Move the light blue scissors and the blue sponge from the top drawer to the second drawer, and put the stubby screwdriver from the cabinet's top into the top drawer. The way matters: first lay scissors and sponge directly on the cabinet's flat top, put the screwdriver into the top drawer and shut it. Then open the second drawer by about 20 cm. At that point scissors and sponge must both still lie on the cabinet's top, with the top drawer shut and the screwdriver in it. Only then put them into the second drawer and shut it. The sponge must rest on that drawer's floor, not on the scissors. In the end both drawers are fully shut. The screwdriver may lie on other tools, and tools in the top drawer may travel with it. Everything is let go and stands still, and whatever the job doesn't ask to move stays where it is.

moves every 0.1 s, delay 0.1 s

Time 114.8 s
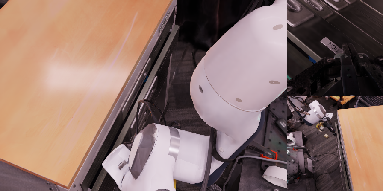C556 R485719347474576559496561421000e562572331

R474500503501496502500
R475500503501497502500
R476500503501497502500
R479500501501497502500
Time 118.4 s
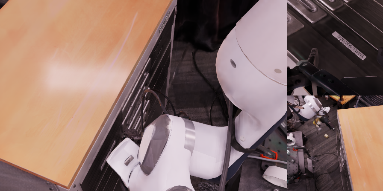C556 R488704344470574560498562422084e571560333

R504498500
hold
hold
R498502500
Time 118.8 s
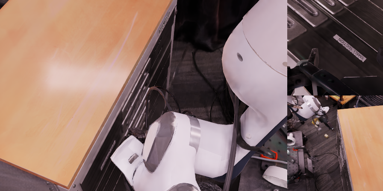C556 R490702344471575559498561421083e572559334

R498502500
R498502500
R498502500
R498502500
R498502500
R498502500
R498502500
R498502500
R498502499
R498502499
R497501499
R498500499
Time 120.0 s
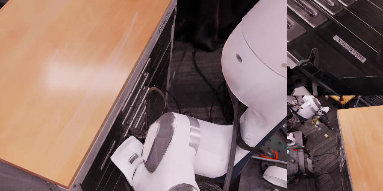C556 R490703344471575559497561421083e572559334

hold
hold
hold
hold
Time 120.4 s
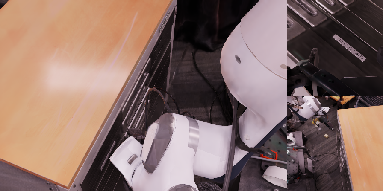C556 R490703344470575559497561421083e572559334

hold
hold
hold
hold
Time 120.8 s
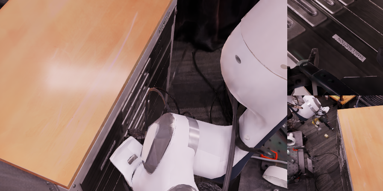C556 R490703343470575559497561421083e572559334

done
